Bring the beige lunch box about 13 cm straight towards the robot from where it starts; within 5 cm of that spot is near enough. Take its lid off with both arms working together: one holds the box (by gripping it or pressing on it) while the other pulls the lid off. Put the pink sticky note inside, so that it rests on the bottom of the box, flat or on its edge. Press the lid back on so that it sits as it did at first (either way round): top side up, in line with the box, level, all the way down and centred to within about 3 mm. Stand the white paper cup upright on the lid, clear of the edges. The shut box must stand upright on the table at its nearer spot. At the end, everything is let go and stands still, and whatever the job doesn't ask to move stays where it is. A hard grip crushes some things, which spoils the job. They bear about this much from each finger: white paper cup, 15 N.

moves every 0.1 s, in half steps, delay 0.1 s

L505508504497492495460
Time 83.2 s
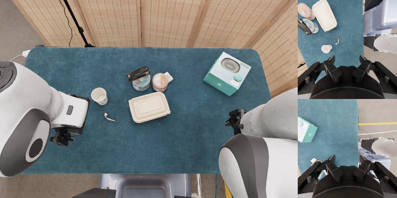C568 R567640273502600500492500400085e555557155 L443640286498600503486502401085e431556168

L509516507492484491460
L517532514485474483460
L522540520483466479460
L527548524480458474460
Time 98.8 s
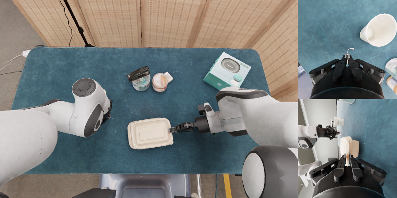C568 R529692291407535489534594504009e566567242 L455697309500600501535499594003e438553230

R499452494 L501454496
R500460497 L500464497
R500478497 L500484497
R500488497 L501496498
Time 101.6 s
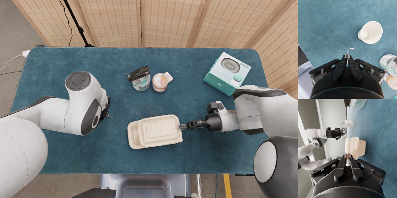C568 R538685291402516489516599502007e574572246 L455689308500600500535500594003e439551221

R552498505 L538500481500512500497
R581496511 L567498467500520500497
R588494511 L581496459502524501497
R587496513 L593496454502528501497
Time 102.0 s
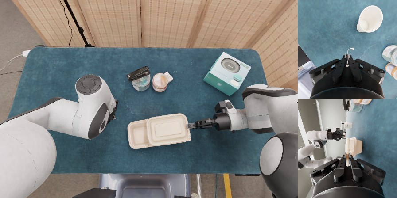C568 R552685293402516490516599502007e579575247 L467689303500600500548500588003e441550220

R584496513 L597500452500528500497
R565498508 L600500451500530500497
R546498506 L597498452500530500497
R518498504 L586506459500526500497
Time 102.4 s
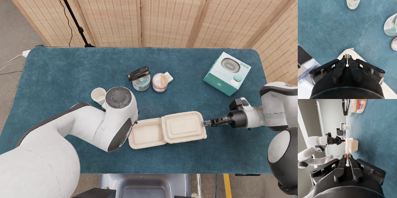C568 R566685295402516490516599502007e584578248 L488689293500600500567500574003e445550218

R503498502 L576514466500522500497
L546542480500514500497
L526562490502506501497
L504572498
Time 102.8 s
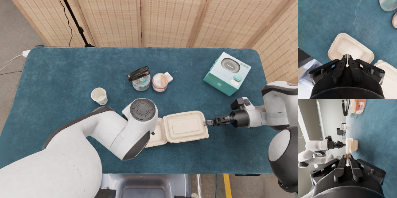C568 R566684296402516489515599502007e585579249 L500696287500600500575501566003e448552223

L500568503
L498546506
L499534504
L500524503
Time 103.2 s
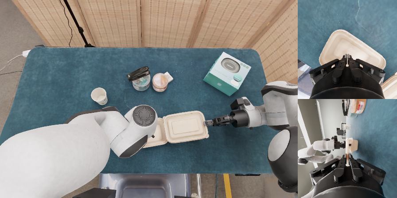C568 R566684295402516489516599502007e585579249 L499708287499600500575501566003e450556235

L502526501
L500518500
L499506502
L500500500
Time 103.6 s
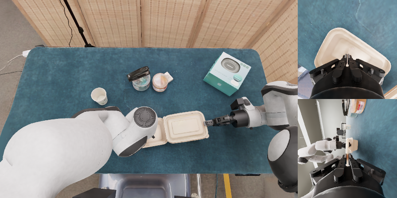C568 R566684295402516489516599502007e585579249 L500710287499600500575501566003e451558238

hold
hold
hold
hold
L498498499500500500517
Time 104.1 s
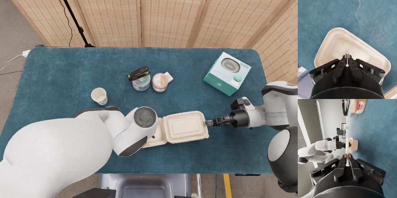C568 R566684295402516489516599502007e585579249 L500710287499600500575500566003e451558238

L498498499500500500517
L498476499500500500515
L498454499500500500506
L500428500500506497500
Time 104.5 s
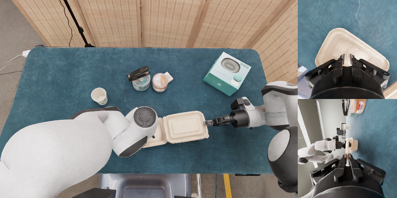C568 R566684295402516489516599502007e585579249 L500706288499600501575500566020e450556233

L501422498501512493500
L503432500506528482480
L503444500510542475480
L504452498511548470484
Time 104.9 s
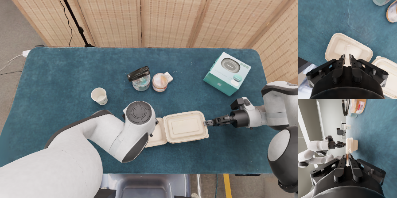C568 R566684295402516489516599502007e585579249 L501692288510599504585489551007e447551218

L507450501511550470493
L510448503512546472500
L507452501511542473500e482494455
L503466500508528481500
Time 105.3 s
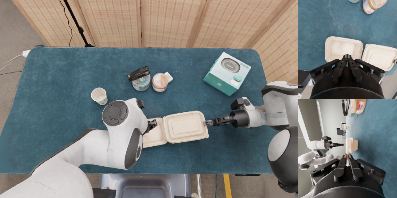C568 R566684295402516489516599502006e585579249 L502683289529596506593471521001e445549209

L503480500503516487499
L501496498501508496499
hold
hold
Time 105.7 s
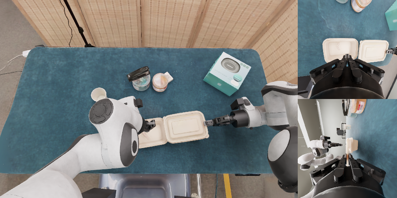C568 R566684295402516489516599502006e585579249 L502680289534594505593466514001e443549206

hold
R477500500
R454500497
R424502496500496500494
R414502496
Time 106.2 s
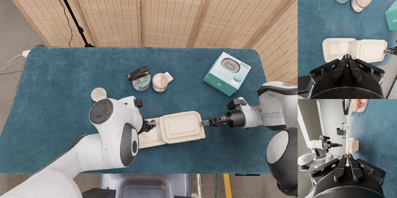C568 R558684295402515488515599502006e582577248 L502680289534594505593466514001e443549206

R411502496500498497494
R413502494
R418500494500498497494
R424502496
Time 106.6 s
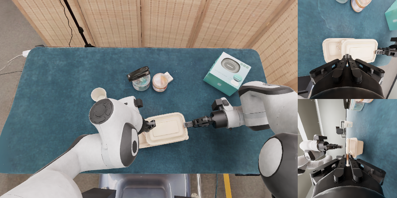C568 R540684294402517486517599502006e575573246 L502680289534594505593466514001e443549206

R436506497
R443506495
R454508494
R458508495
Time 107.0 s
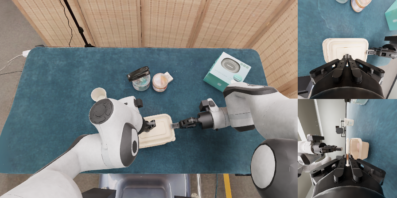C568 R527686292402517486517599502006e571571246 L502680289534594505593466514001e443549206

R478506498
R494502501
R503498502
hold
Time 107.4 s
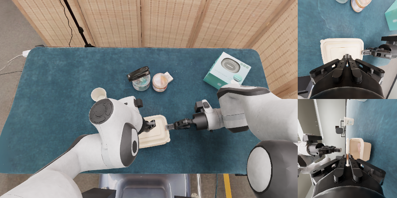C568 R524687292402517486517598502006e570571246 L502680289534594505593466514001e443549206

hold
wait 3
R502516501501498506494 L496512499
R504532501498498512494 L491522498
R504540501497500510494 L487532497
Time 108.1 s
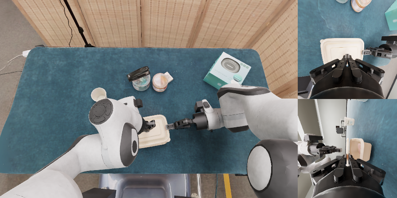C568 R524689292402514485513599502006e570573248 L502682288534594505593465514001e444549207

R504532501501500506494 L487530500
R499516504 L488528498
R498516503 L488528498
R500516500 L490528497
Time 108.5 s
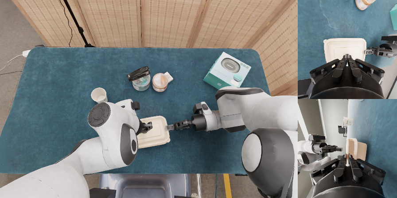C568 R525694293402511485511599502006e572579253 L499688288534594505593466514001e445549212

R501510498 L490524500
L494518501
L499512502
L503510500
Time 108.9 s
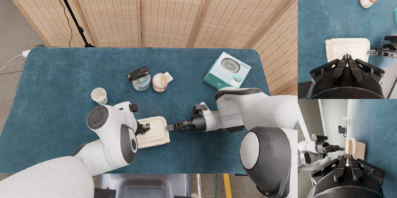C568 R525695292402511485510599502006e572580253 L498692288534594505593466514001e446550216

L503510500
L500508500
hold
hold
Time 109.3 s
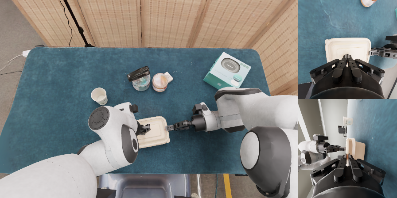C568 R525695292402511485511599502006e572580253 L498693288534594505593466514001e447550217

hold
hold
hold
L500504500
L500506500
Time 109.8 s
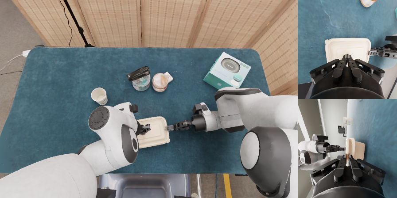C568 R525695292402511485511599502007e572580253 L498693288534594505593466514001e447550217

R500500500499500502514 L500506500
R500500500499500502505 L500504500
R504498501 L500504500
R510498503
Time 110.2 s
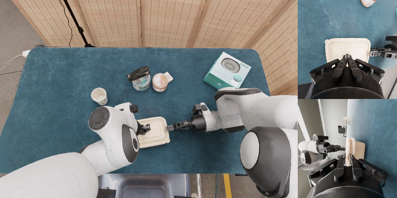C568 R525695292402512485511599502011e573580253 L498694288534594505593465514001e447551218

R518494504 L498504499
R523494506 L498504499
R531490506 L498506499
R531484506 L498508499
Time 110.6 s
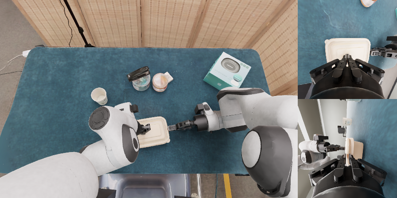C568 R529695293402511485511599502011e574580253 L498694288534594505593465514001e447551218

R531482506 L500508500
R528482504 L500508500
R519484502 L500510500
R513486503 L500510500
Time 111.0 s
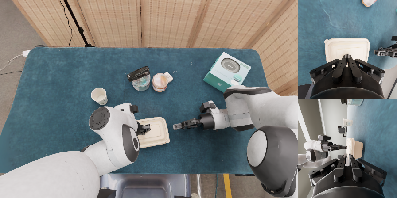C568 R535692294402511485511599502011e576580252 L498695288534594505593465514001e447551219

R504492501 L500510500
R502494501 L498510499
R502496501 L498510499
R502496501 L498510499
R502496501 L498510499
L498510499
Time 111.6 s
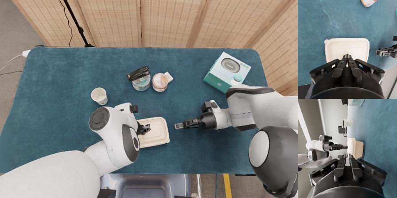C568 R535691294402511485511599502011e576579252 L498695288535594505593465514001e447551219

L498510499
L498510499
L498510499
L498510499
R514484501500500500540 L494486498
R530470504500500500540 L488462498
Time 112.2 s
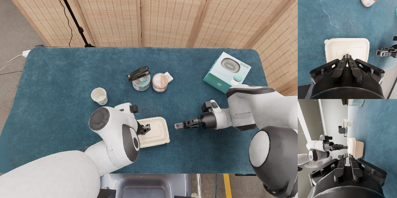C568 R536691294402511485510599502015e577579251 L498694288535594505593465514001e446550217

R545454508500500500540 L461452507511508499540
R548450507500500500540 L438454517524516496540
R535462505500500500540 L409490525539524493540
R524472501501500498540 L399512535549530490540
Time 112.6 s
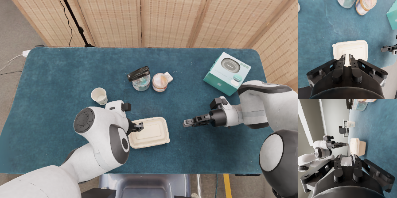C568 R545682296402510486510599502050e579576248 L487687291537592514593463500022e443549210

R510488500498500499535 L388520544558536488540
R501496498498500499526 L367524552570542486540e475502541
R498500499500500500517 L346524562579548484540e463504553
R498500499502500501508 L329526568590552482537e453508570
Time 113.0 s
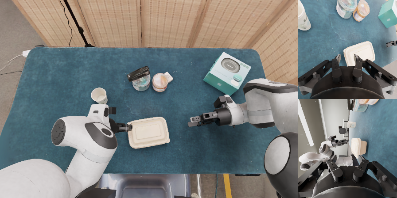C568 R547680296402511486511599501085e579574247 L475690295545586525589459479057e440549213

L313526579602556481528e440516595
L298524587612556481520e424528621
L291524597617556481511e412546650
L284524602622554482500e395568672
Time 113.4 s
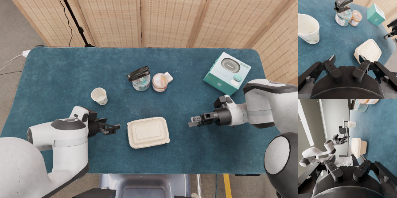C568 R547680296402511485511599502085e579574247 L458694302561571536576461448085e433552225

L298524603616550482500e386588680
L321526598605546484500e382606675
L380528596580534487500e406604648
L447532593549522490500e441590609
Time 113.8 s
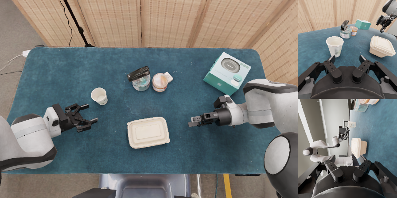C568 R546680296402511486510599502085e580574247 L431699318577540550557494418085e423563246

L515520571517512495500
L541498551503506500500
L509492520
L492496504
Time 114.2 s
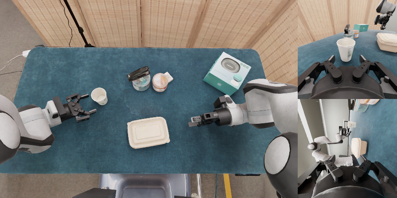C568 R546680296402511486510599502085e580574247 L434703329580535549552500415085e418573258

L498494499
L506492502
L504492501
L502492501
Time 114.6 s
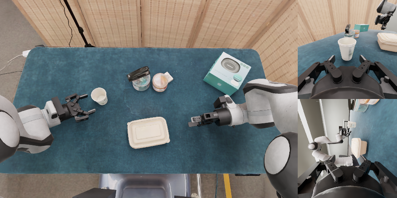C568 R546680296402511486510599502085e580574247 L433703329580535549552500415085e417573259

L502494501
L501496498
hold
hold
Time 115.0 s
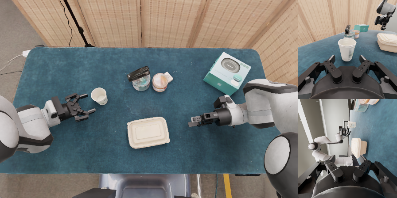C568 R546680296402511486510599502085e580574247 L434702329580534548552499414085e418573259

L517504511
L532510520
L542516528
L539520528
L528514522
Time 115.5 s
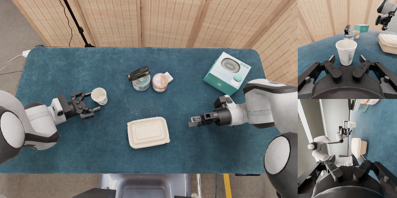C568 R546680296402511486510599502085e580574247 L441704333581534548551499414085e419574260

L522510517
L519506515
L519506515
L510504510502500501480
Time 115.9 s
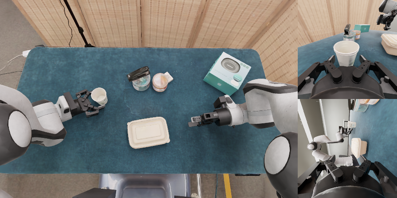C568 R546680296402511486510599502085e580574247 L446705336581534548551499414085e421575262

L502504504502500501480
L496502502500498500484
L499500502500498500493
L502486501
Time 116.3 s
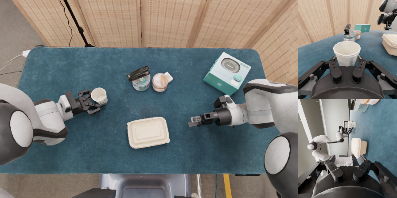C568 R546680296402511486510599502085e580574247 L446705337581534549552499414065e421574261

L502474501
L500464500
L500468497
L500462497
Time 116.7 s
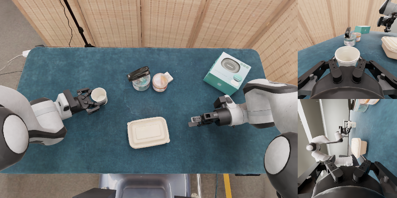C568 R546680296402511486510599502085e580574247 L446699337580533549552500415065e422571258

L501454498
L500454500
L500462497
L500484497
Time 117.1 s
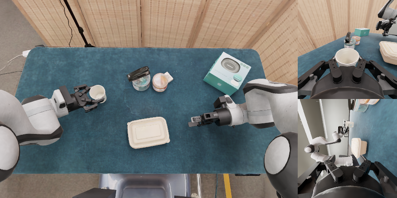C568 R546680296402511486510599502085e580574247 L446689337580534549552500415065e423566252

hold
L500504500
hold
hold
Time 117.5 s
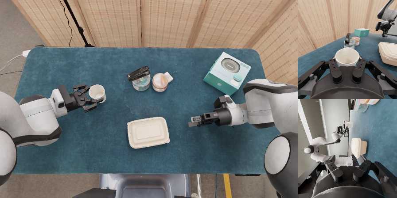C568 R546680296402511486510599502085e580574247 L446689336580534549552500415065e424565251

hold
hold
L512482492500502500500
L525464481500506500500
L543436465500510500500
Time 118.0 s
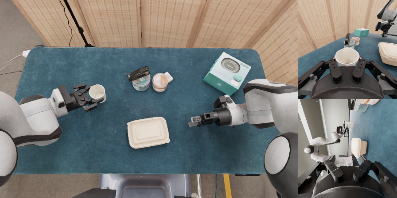C568 R546680296402511486510599502085e580574247 L448686335581534547550500414065e425562247

L550424456499510502500
L566430443499512502500
L581444434499516502500
L588474427500520500500
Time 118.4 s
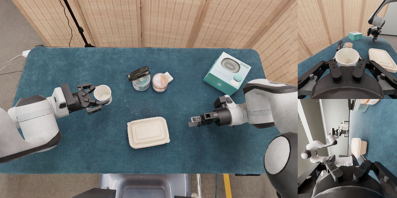C568 R546680296402511486510599502085e580574247 L462672325586534539542500409065e429555234

L588492427500520500500
L590502426499520502500
L592500425500520500500
L590498428502520501500
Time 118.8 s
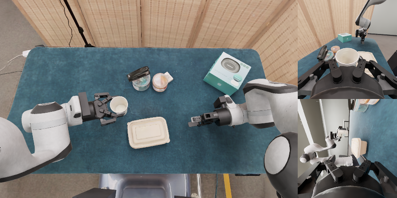C568 R546680296402511486510599502085e580574247 L481671310591534525527499404065e433552226

L588502427500520500500
L585506432500516500500
L582510435502514501500
L564518448502508501500
